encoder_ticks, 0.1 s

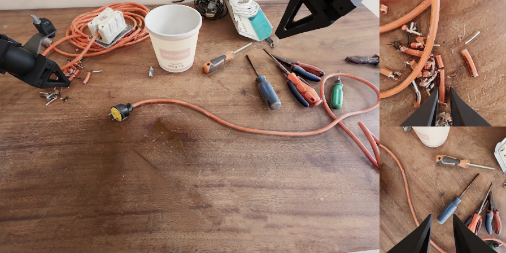R joints -104 51 92 -122 -101 -23 68, 502 -139 179, 28 32 -91, 75 -67 0, 29. L joints 88 -72 -105 102 86 1 -50, 543 355 13, 35 -20 -92, -49 -87 0, 16. Torso joints 140. Base. Camera 219 26 340, 50 -1 -87, 0 -100 0
865,2629,3098,655,901,1784,2818,29,3047,1225,852,3214,3028,2061,1483,16,140,0,0,2048

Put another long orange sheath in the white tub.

865,2629,3098,655,901,1784,2818,30,3048,1225,853,3214,3028,2060,1486,17,140,0,0,2048
